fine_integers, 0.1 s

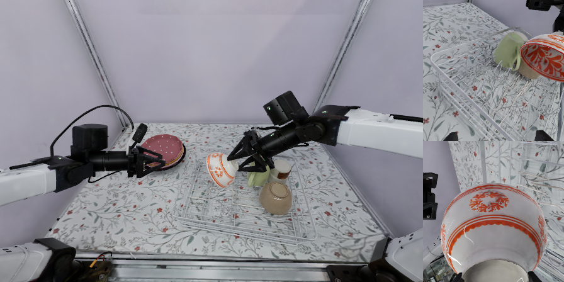R 229 -54 226, -2 79 -61, -11 -61 -79, 48. L 260 185 203, 33 -89 -32, -81 -44 39, 60. Camera -93 8 579, 77 2 -64, 2 -100 -1
22950,-5365,22640,-22224,1146,809,4798,25984,18469,20331,18753,-7859,9947,5968

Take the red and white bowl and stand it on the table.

24935,-2433,26879,-19182,461,385,384,23346,15390,24636,16132,-9392,12256,6042
